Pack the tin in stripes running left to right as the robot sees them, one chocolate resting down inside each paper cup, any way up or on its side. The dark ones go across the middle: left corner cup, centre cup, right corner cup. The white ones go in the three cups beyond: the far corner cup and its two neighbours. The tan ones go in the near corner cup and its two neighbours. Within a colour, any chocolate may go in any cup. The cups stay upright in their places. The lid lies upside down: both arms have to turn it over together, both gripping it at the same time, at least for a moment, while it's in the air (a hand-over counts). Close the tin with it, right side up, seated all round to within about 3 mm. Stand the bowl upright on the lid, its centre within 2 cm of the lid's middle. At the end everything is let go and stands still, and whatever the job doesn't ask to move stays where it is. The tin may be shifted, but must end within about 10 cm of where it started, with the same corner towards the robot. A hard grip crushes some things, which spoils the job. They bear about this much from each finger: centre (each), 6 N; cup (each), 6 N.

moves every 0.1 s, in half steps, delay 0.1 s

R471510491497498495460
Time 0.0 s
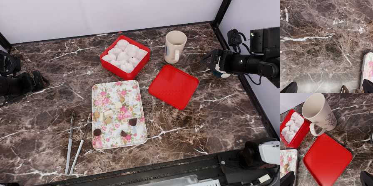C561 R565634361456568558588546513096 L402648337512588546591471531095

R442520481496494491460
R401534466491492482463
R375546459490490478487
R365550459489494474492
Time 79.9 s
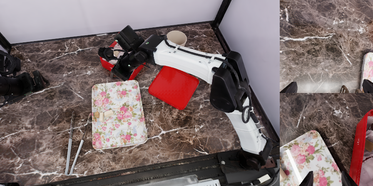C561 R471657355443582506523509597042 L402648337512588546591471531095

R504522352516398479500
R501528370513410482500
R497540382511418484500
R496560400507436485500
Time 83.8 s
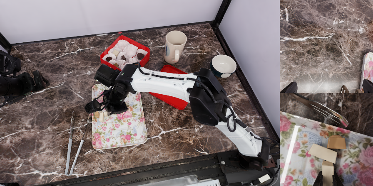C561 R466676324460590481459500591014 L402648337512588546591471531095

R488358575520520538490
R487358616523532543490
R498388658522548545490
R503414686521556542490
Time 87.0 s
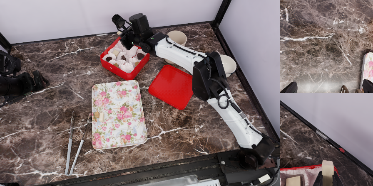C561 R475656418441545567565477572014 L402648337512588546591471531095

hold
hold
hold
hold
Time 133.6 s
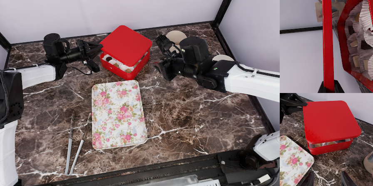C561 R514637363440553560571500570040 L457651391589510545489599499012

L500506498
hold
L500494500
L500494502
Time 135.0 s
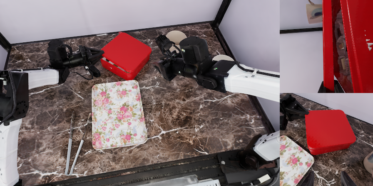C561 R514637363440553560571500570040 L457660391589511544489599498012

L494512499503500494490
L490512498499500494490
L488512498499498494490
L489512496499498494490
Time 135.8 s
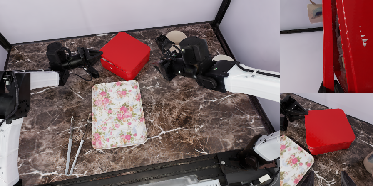C561 R514637363440553560571500570040 L455661391590507544492600501012

L497510495
L497508495
L497508495
L497510495
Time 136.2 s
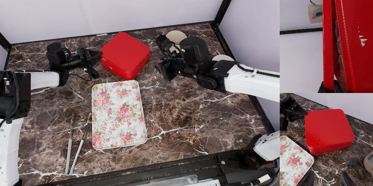C561 R514637363440553560571500570040 L455661391590506544492600501012

L497512495
L499512496
L500508498
hold
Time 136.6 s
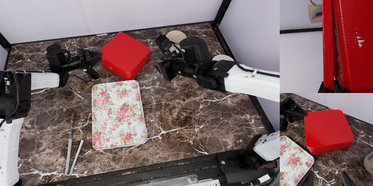C561 R514637363440553560571500570040 L455662391590506544493600500012

hold
hold
R529506509500504500500 L500502502500498500514
R556512518498508498500 L500502502500498500506
R602524533498516498500 L492500497500500500505
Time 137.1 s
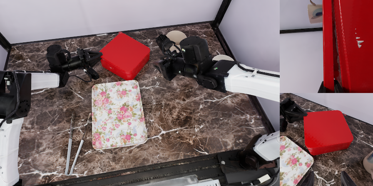C561 R517637365442553562573500568040 L455662391590506544493600501022

R632534534497518495500 L487502494
R650540533497518495500 L479502490
R652538534497516495500 L474498487
R645540532497514495500 L468498484
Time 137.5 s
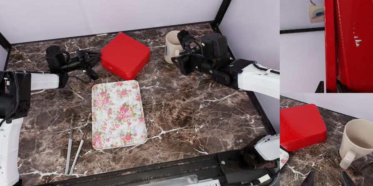C561 R541641374454555570583500555040 L453662390590505544494600502018

R639540529495512495500 L465496481
R624540522497508495500 L450482475
R613540518496506497500 L439454469
R591550512496502497500 L439414467506504501500
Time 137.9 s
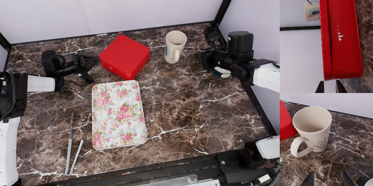C561 R565645382465556575590499543040 L445668386589508546494600495018

R575558510494500497500 L445382470510506502500
R552570503492498497500 L462374475512508502500
R537576499492496499500 L474386473508508501500
R516570491494494499500 L484416475504508501500
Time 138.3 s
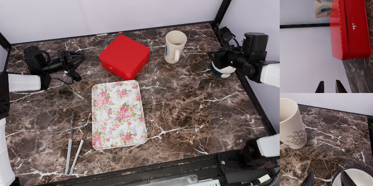C561 R578651386470557576592498538040 L436652384588505547494600500018

R504564489496492501500 L486442475498508502500
R494546487496492501500 L493462482498506502500
R490532486496492501500 L497472485498506502500
R490522486496494501500 L502474486
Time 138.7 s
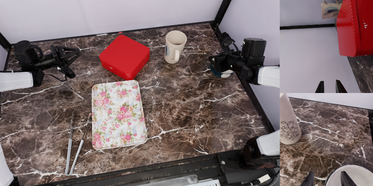C561 R580656386469557576592498539040 L434648382589506546494600499018

R491522484496494501500 L504476489
R491524482494494501500 L504474489
R491526482494494501500 L504474491
R493526482494494501500 L501474492
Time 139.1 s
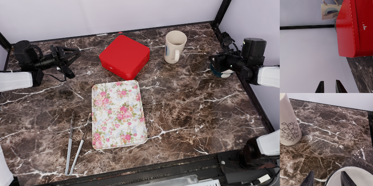C561 R579656386469557576592498539040 L434647382589506545494600498018

R494520487494496499500 L501482494
R497510493 L501494496
hold
L500506502
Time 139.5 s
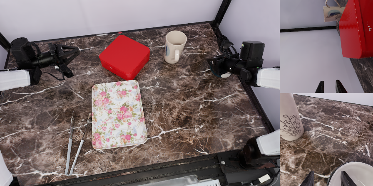C561 R579659385467558575591498541040 L435644381590506543494600500018

L500504502
L500504502
L500504502
hold
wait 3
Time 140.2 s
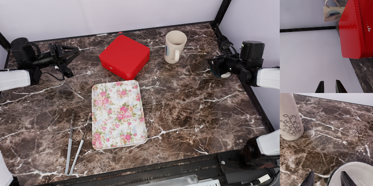C561 R579659384467558574591499541040 L435644381590506543494600500018

hold
hold
hold
hold
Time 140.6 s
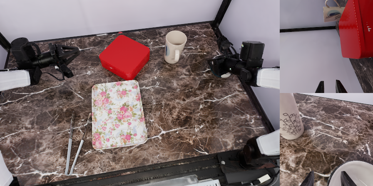C561 R579659384467559574591499541040 L435644381590506543494600500018

R500510502
R500522502
R500532502
R500540500
R502538500
R502530502
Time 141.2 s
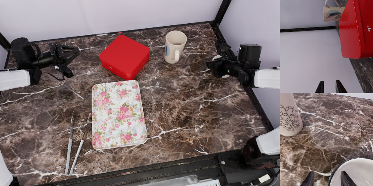C561 R579665384467561572591500541040 L435644381590506543494600500018

R501516506506500501500
R501504506508500501500
R501498504506500501500
R500496502
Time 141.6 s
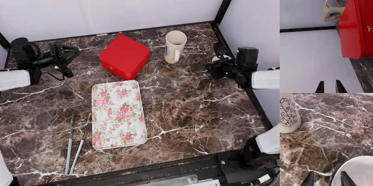C561 R579667384467560573591499541040 L435644381590506543494600500018

R498500500
hold
hold
hold
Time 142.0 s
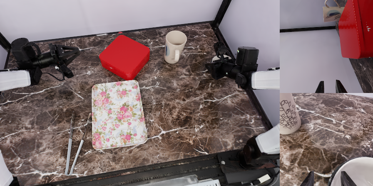C561 R579667384467559574591499541040 L435645381590506543494600500018

hold
hold
hold
hold
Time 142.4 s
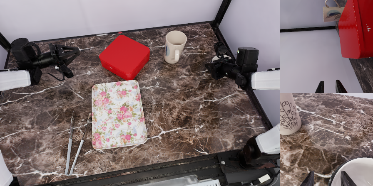C561 R579666384467558574591499541040 L435645381590506543494600500018

hold
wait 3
R500502500500500500460
R500502500500500500460
R500500500500500500478
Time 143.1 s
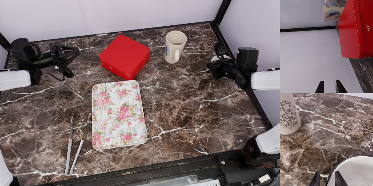C561 R578666385467557575591498542010 L435645381590506543493600500018

R501508494496502501491
R501508496496502501491
R501508496496502501491
R501474492
R502440490492502499491
R496400487492500499491
